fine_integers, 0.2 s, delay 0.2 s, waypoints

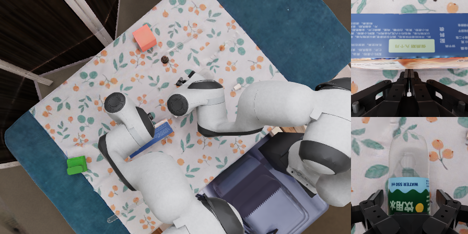R 496 -78 31, 6 -34 -94, -98 -18 1, 85. L 510 184 45, -28 4 -96, 12 99 0, 1. Camera 431 82 1247, 3 -2 -100, -63 -77 0
49627,-7816,3078,22221,-18415,3875,8494,51028,18441,4467,-1737,-28539,-282,127

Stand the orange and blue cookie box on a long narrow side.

49724,-7829,3136,22273,-18526,3831,8494,51167,18387,4178,-1909,-28554,-272,11
